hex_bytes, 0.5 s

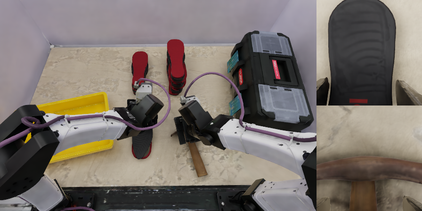R 126 671 242, -11 88 45, 97 -1 26, 65. L -57 658 316, 2 72 69, 100 0 -3, 57. Camera 694, 0 87 49, 100 0 0

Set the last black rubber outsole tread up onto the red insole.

80B8028057FE80780947780A80680D7F88077F3CDE
